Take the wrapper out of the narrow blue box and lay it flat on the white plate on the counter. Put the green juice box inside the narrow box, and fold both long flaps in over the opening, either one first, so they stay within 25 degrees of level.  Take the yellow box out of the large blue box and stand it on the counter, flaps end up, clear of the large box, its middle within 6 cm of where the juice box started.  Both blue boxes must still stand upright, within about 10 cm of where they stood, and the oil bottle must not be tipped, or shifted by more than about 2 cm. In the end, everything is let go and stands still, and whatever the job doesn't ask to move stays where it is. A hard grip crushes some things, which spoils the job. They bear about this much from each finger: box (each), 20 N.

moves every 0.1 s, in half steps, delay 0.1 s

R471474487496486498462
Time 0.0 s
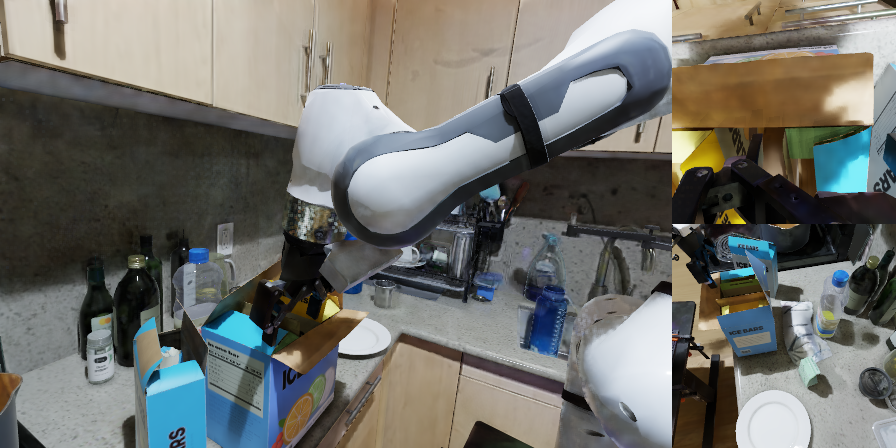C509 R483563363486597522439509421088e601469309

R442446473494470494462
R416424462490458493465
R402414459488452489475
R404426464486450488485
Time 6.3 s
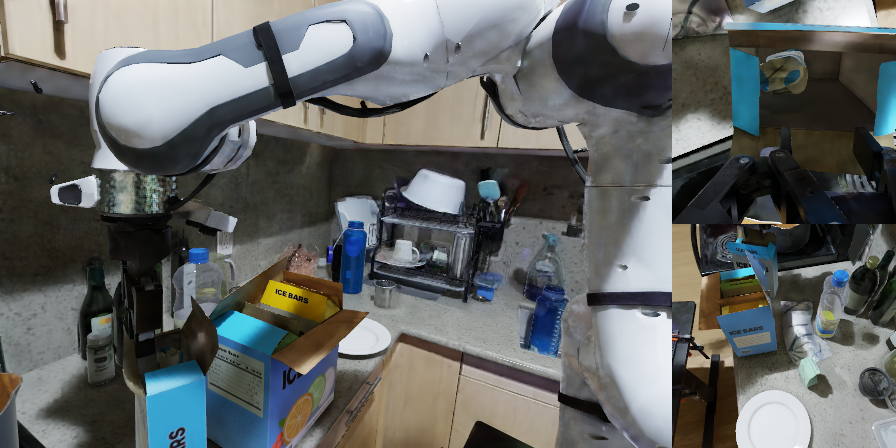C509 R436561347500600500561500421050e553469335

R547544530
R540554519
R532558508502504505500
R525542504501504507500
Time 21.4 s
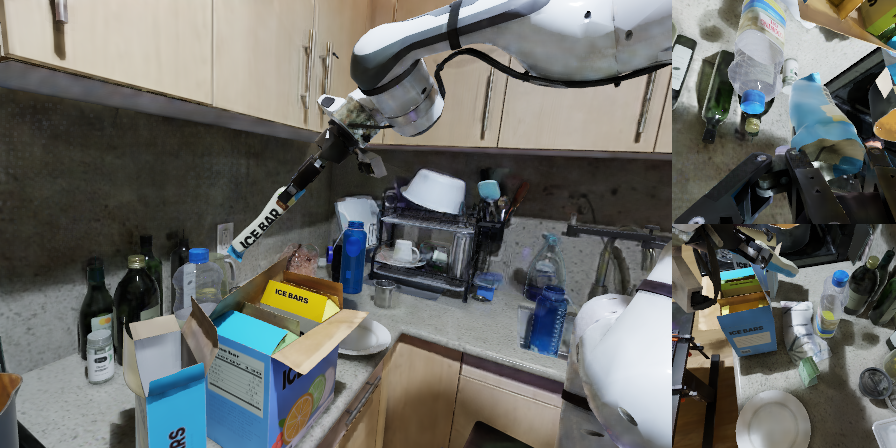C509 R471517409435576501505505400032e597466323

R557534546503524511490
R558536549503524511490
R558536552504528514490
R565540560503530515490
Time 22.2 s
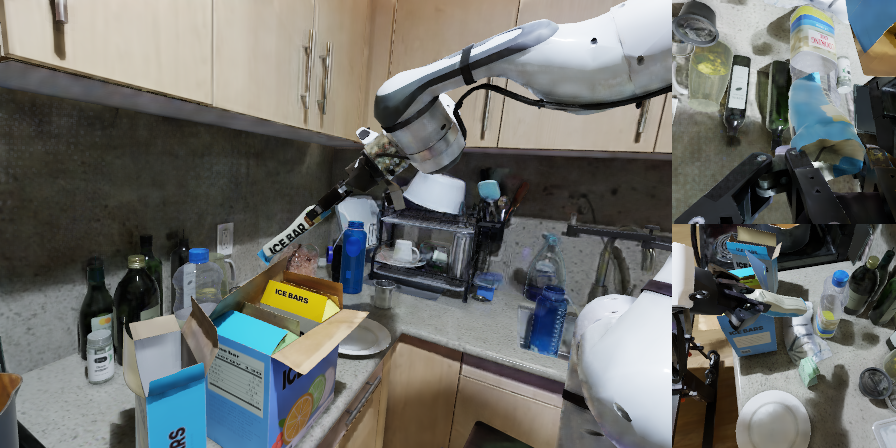C509 R485526425429568516480503402032e602467322

R556536544506522510490
R557542542506518510490
R555544541506516510490
R559550547506516510490
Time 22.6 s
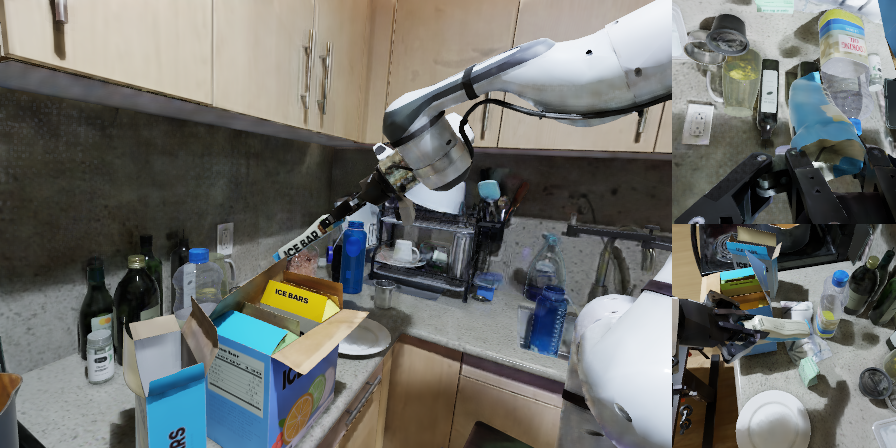C509 R493532434427564524470502405032e603467323

R547542535505514507490
R547548535505510507490
R546554536505508507490
R554566543507508508490
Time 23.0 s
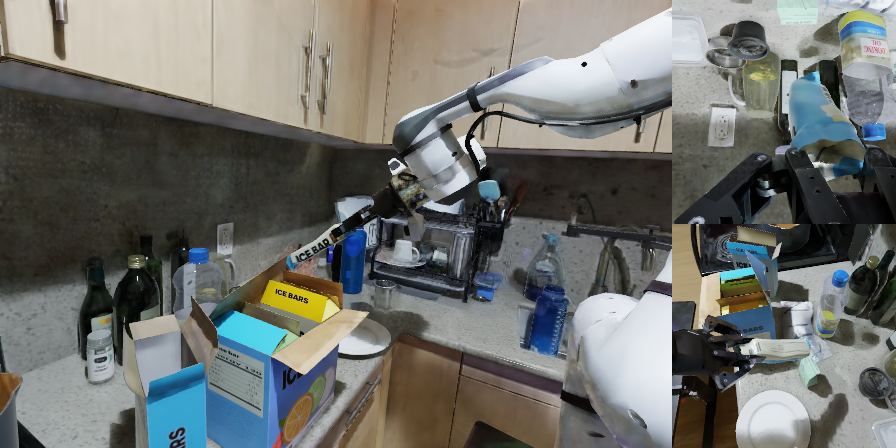C509 R500538440425559529465501406032e606467327

R545556535507506504490
R544560533505502503490
R544564533505500503490
R549574535505496503490
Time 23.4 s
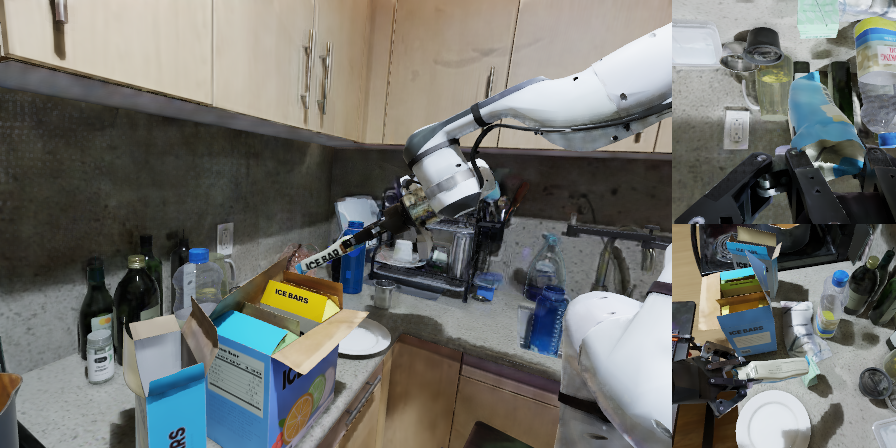C509 R506545445423556531463500407032e608468331

R537558529
R537558529503492504490
R534560530504490505490
R541572533504488505490
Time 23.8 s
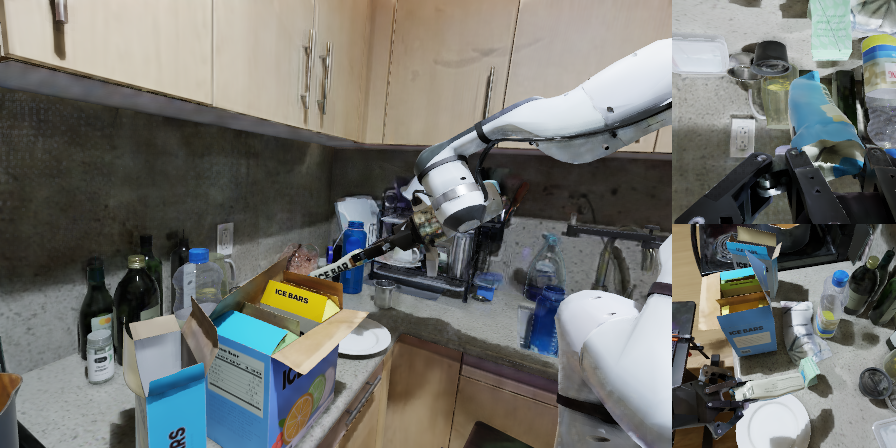C509 R513555449420552529465500406032e608469338

R534560530504490502490
R534562530504490502490
R533566531504488502490
R532576529500488500490
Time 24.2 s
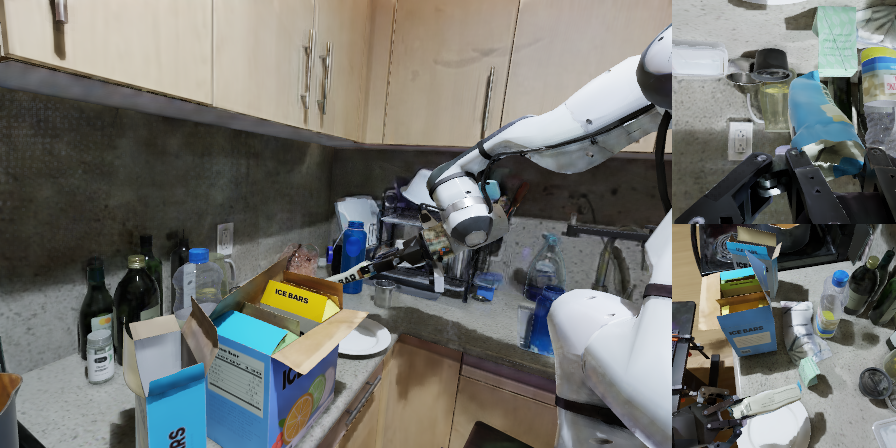C509 R519564453416548525471499404032e604469344

R532564529502490496490
R523544524505494491490e424494532
R523542524507492492490e493512542
R515534515503492495490
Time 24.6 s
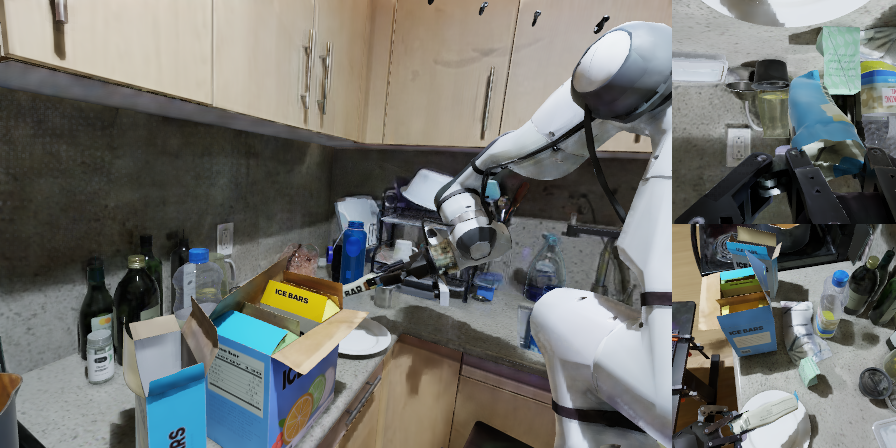C509 R524572457414546522475500403032e595468351

R526554514499490502490
R537570515499488506490
R531562514498490508490
R525576516498492512490
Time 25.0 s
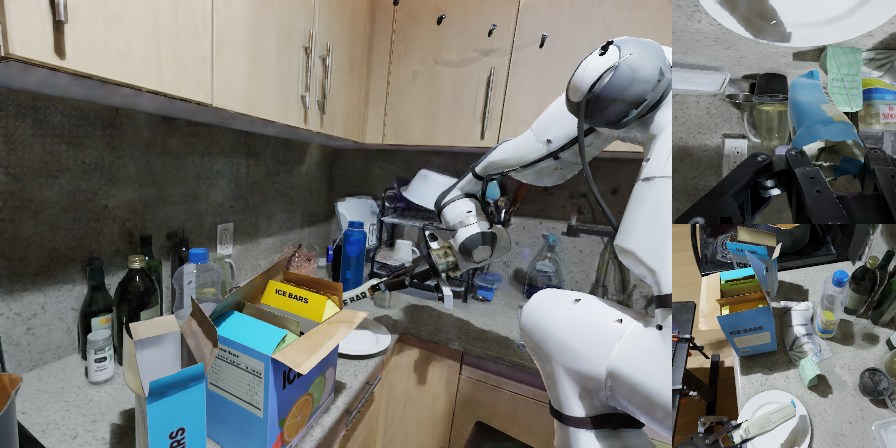C509 R527576459414548519479502402032e597470356

R518586517500492513490
R509572514501494510490
R500574509501496510490
R496574507501496510490
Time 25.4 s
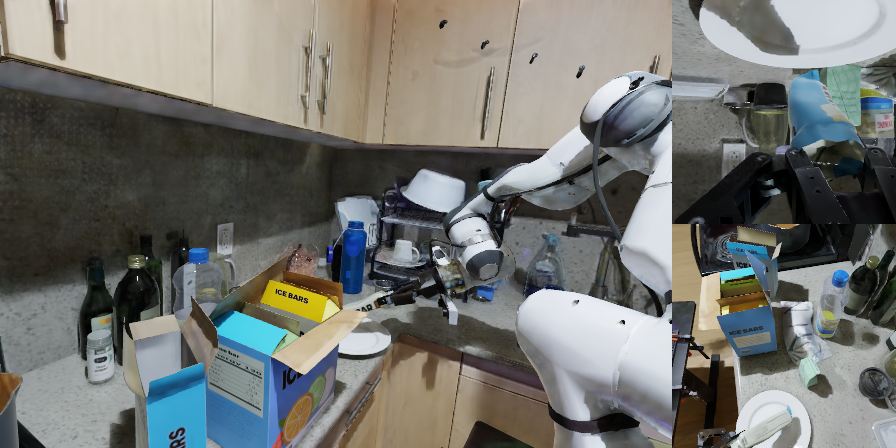C509 R532586461411544516483500402032e611479365

R498576504501496507490e571578550
R501574503e565574544
R499556502
R502548501
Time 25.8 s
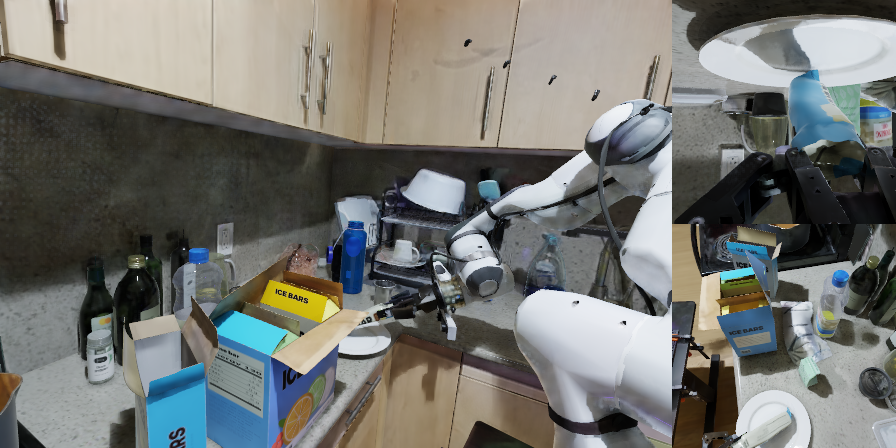C509 R533596461409540515484500401032e620488372

R504542500
R507540499
R504534497
R505532496
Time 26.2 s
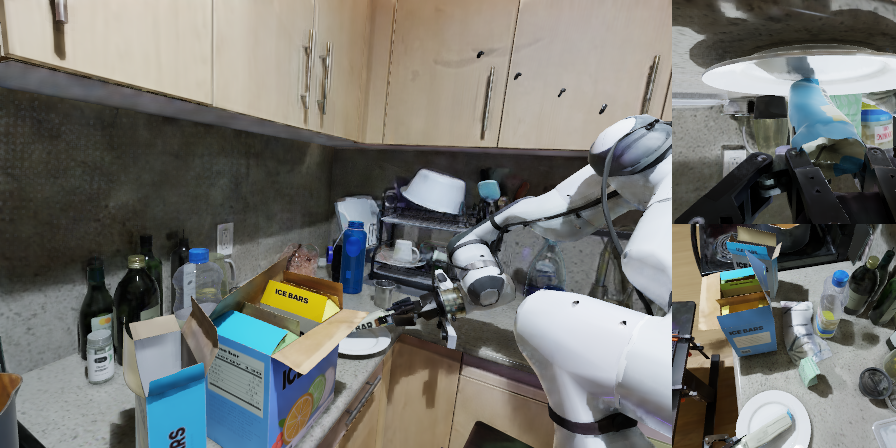C509 R534600462409538515484499401032e624492374

R505534496
R506536494
R506538494
R507540495
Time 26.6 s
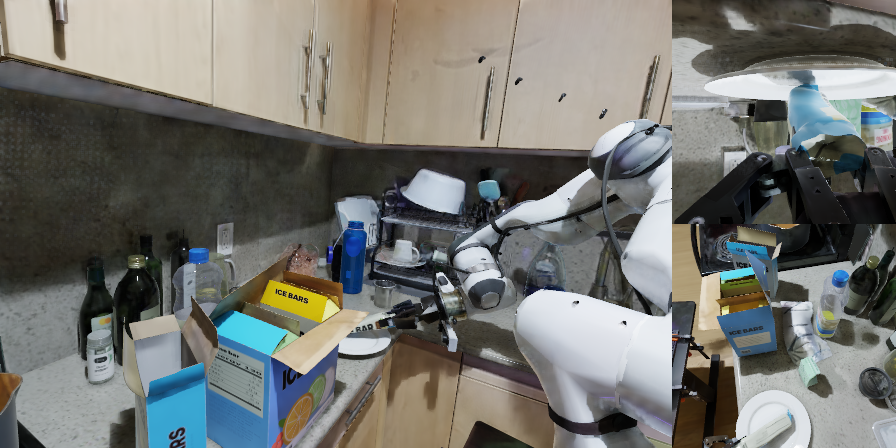C509 R535602462408537515484499401032e625494375

R506534494
R503530495
R500524496e513518505
R500522496
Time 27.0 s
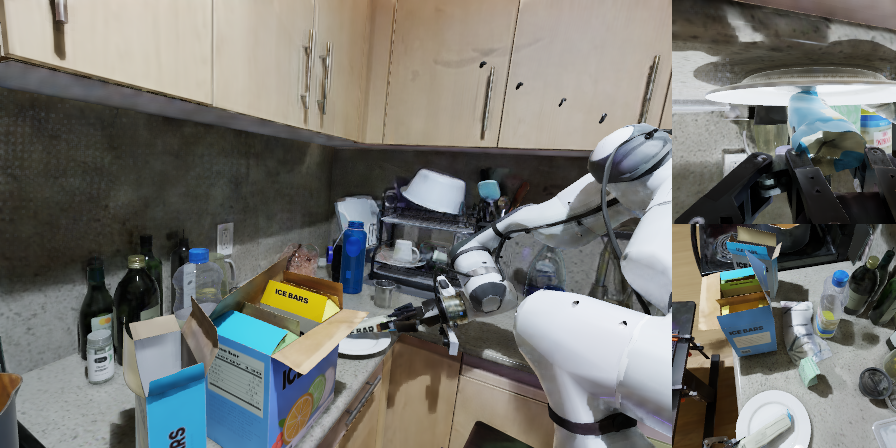C509 R536604462408537515484499401032e625495376

R498520495
R498518495
R496512495
R496506495
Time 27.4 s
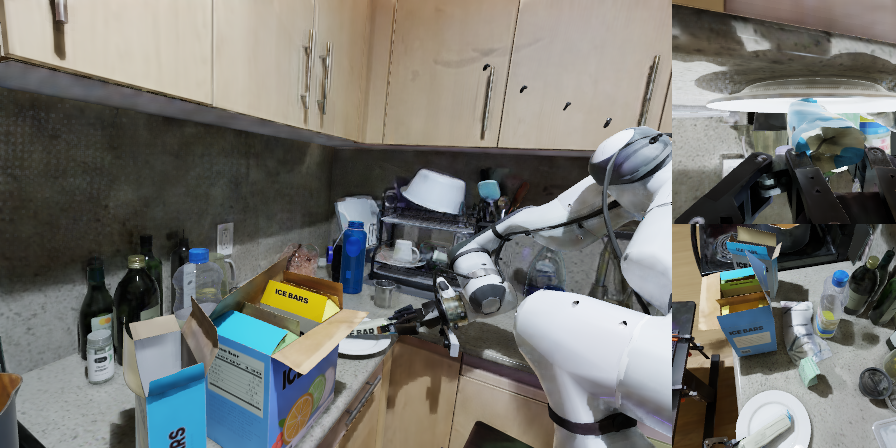C509 R536606462409539515484500401032e626497376

R496502495
R497498496
R500496496
R502496496
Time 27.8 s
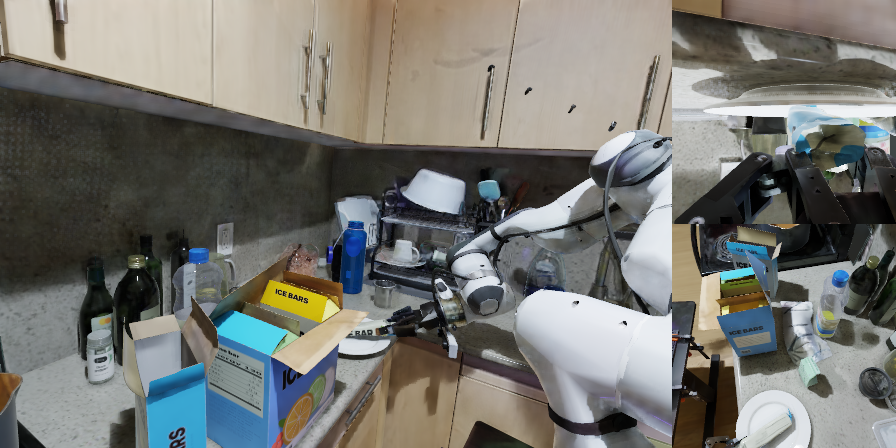C509 R535608461409539514485501401032e627498377

R502496496
R504496497
R504496497
R502496496
R502496496
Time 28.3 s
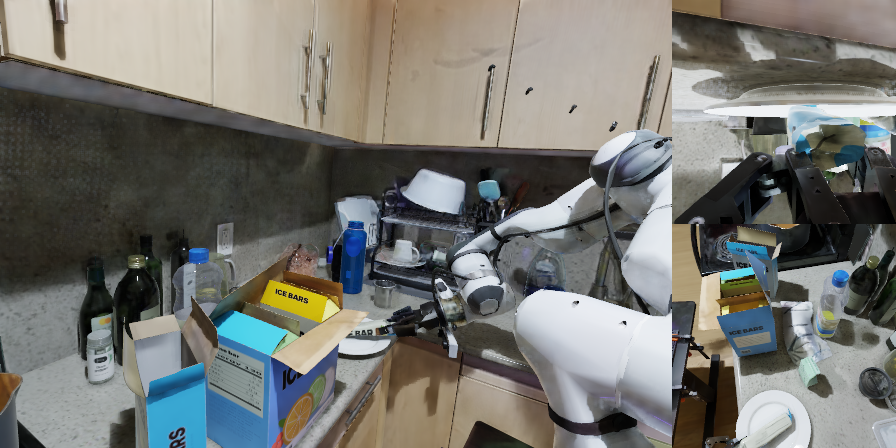C509 R536607461409539514484500401032e627498376

R502498496
hold
hold
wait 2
R501498498500500500529
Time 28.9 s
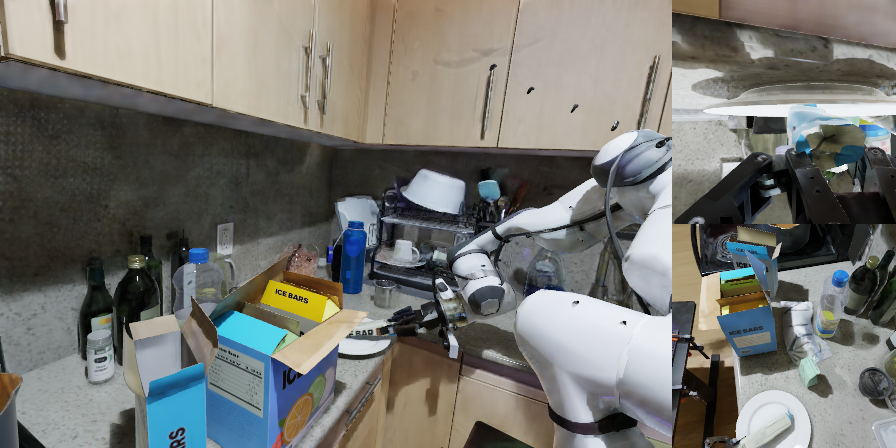C509 R536607461409539515484500401032e627498376

R501498498500500500529
R501498498500500500529
R500498500500500500520
R501498498500500500511
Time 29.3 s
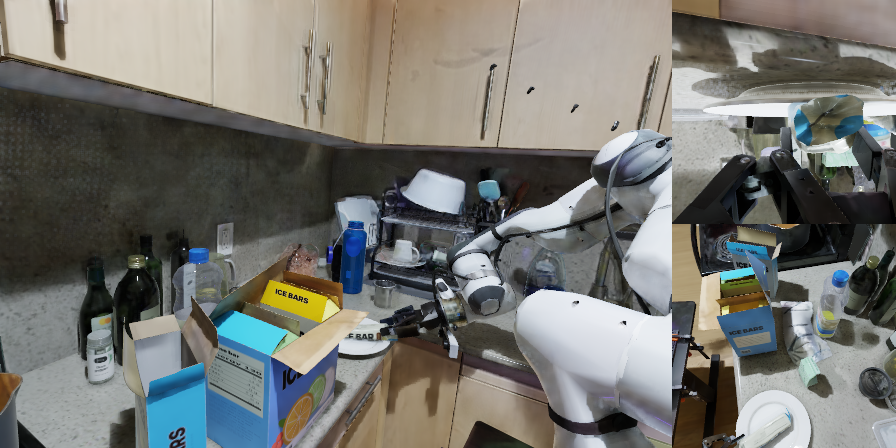C509 R536607461409539515484500401054e627498376

hold
hold
hold
hold
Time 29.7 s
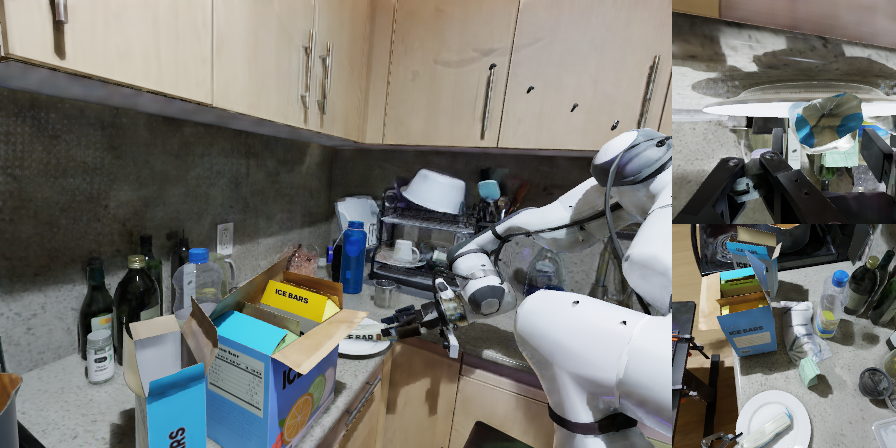C509 R536607461409540514484500401060e627497376

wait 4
R509472500499500497500
R520446497499500493500
R497428494496502478512
R473422488495504463512
R438440480492504455510e376388451
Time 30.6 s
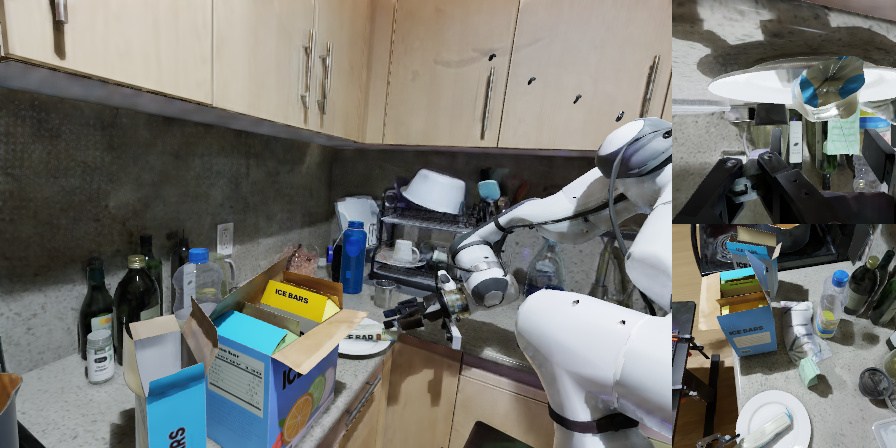C509 R536600461410541515484500401067e624492372

R419464477492504448500e363400460
R422484481492506448500
R423492488493508451500
R423490495494508452500
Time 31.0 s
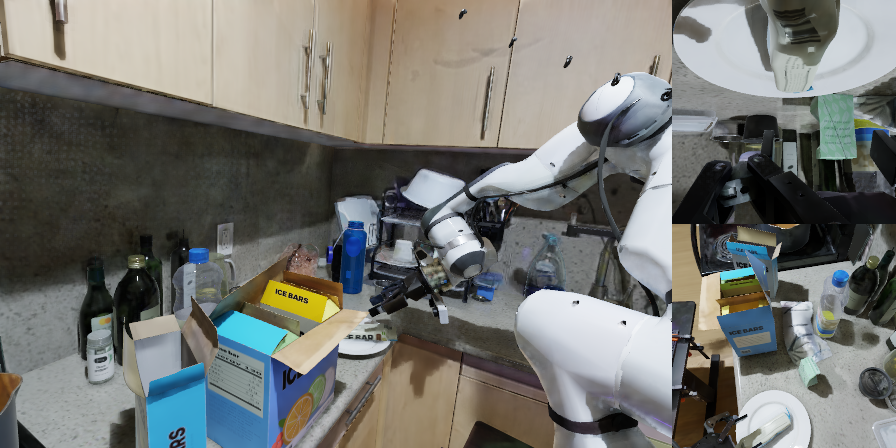C509 R524592458420559512484498401072e608479367

R432486500496508457500
R430482503497508455500
R428480507498508453500
R433478511499508459500
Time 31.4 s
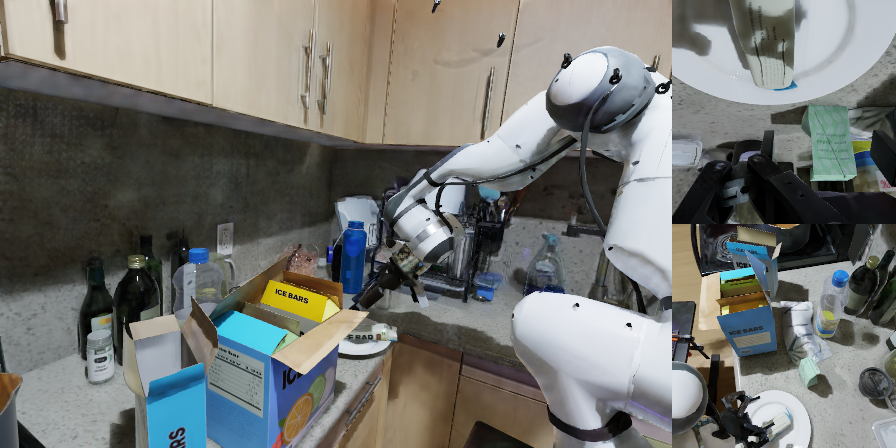C509 R513591455432573510482497402072e593473364

R423470516501508460500
R418468517500508462500
R424470518500508466500
R416470516497508467500
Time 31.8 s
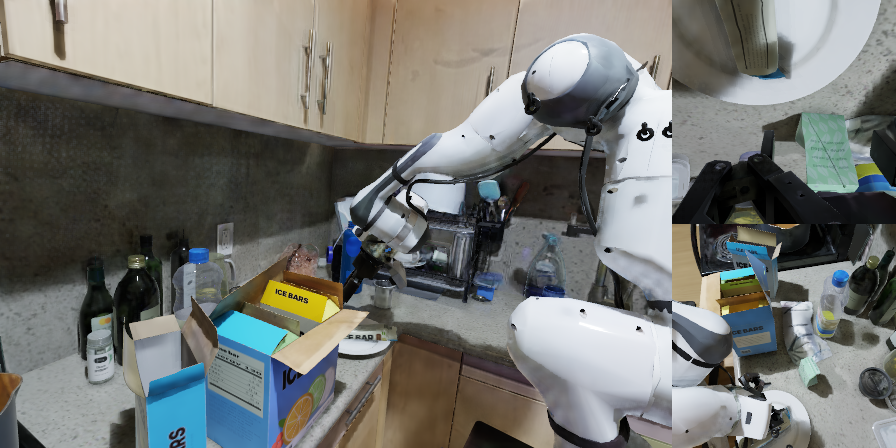C509 R501589453453588509479498402072e580471360

R412472512494508465500
R418474513494508469500
R408474514494506469500
R407482516491506470500
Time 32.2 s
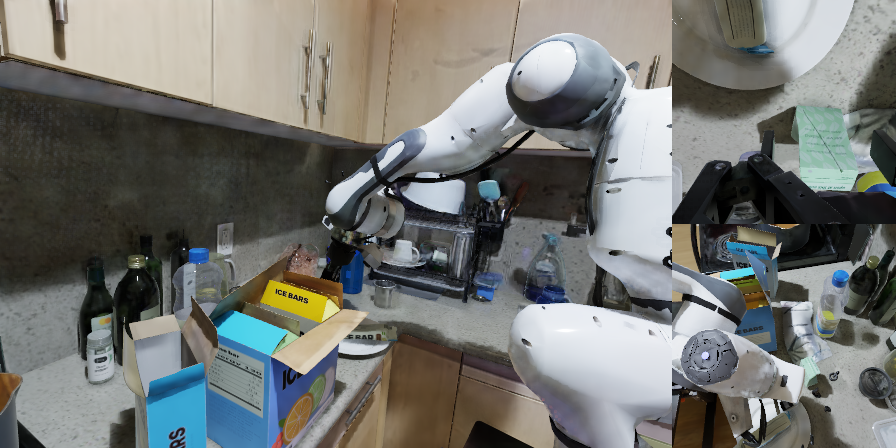C509 R493585451470595508476500403072e574471360

R409488517490506472500
R425498521493504483500
R433504523493504487500
R442508523493502487500e475546571
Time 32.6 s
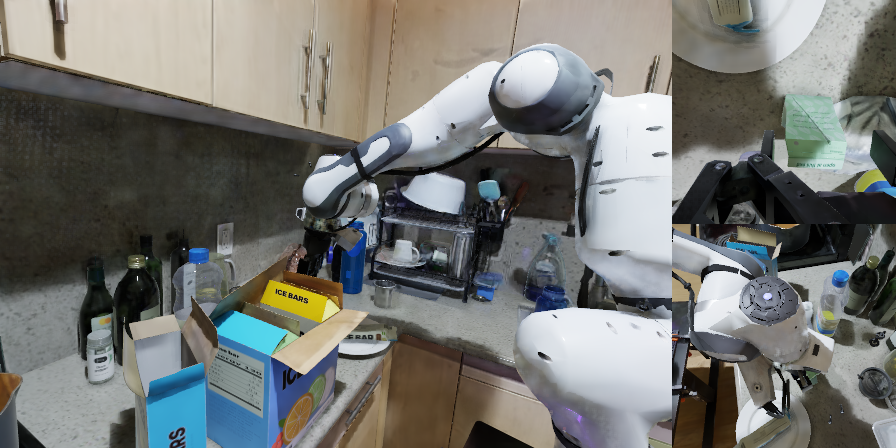C509 R482580449487599505473501404072e569474365

R443508522495502488500e473548567
R439506520496502491500
R441506516495502493500
R444508515497500494500
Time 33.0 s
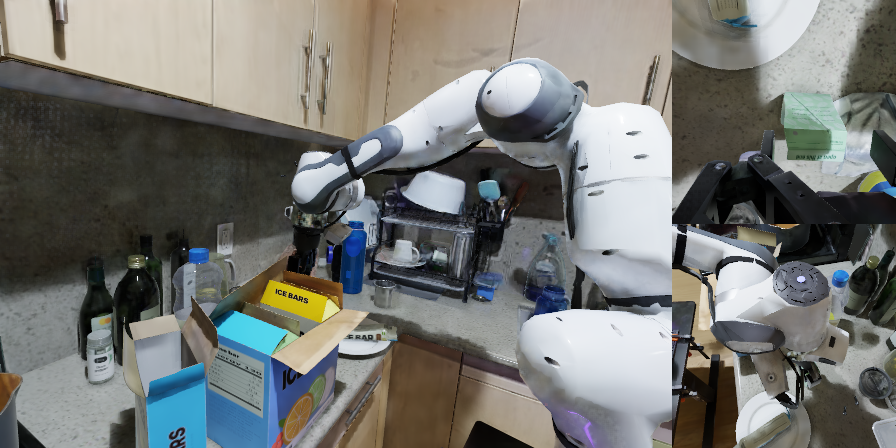C509 R479580450494600503472501404072e567477370

R449508515497500494500
R452508517497500494500
R453510516497500494500
R459512517
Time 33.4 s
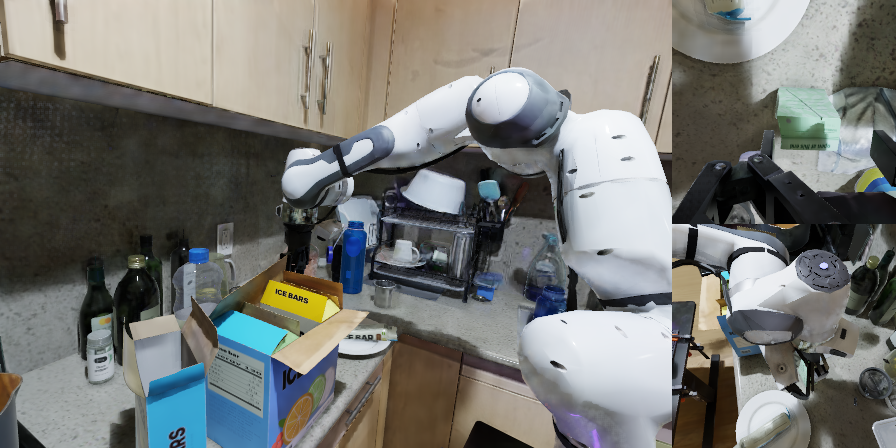C509 R475578450498600501472500404072e564480373

R464514517
R470516518
R474516518
R475516516
